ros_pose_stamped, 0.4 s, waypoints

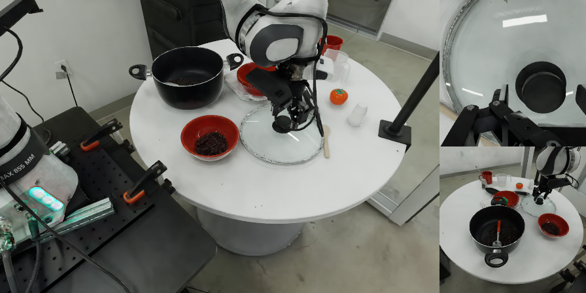R 576 -189 52, 0 0 -100, 25 97 0, 75. Camera 69 -459 573, 45 48 -75, 70 -71 -4
pose: {position: {x: 0.5758, y: -0.1886, z: 0.0517}, orientation: {x: -0.125, y: -0.992, z: -0.001, w: 0.000}}
gripper: {position: 0.0747}

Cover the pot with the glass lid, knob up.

pose: {position: {x: 0.5761, y: -0.1887, z: 0.0519}, orientation: {x: -0.125, y: -0.992, z: -0.001, w: 0.000}}
gripper: {position: 0.0300}
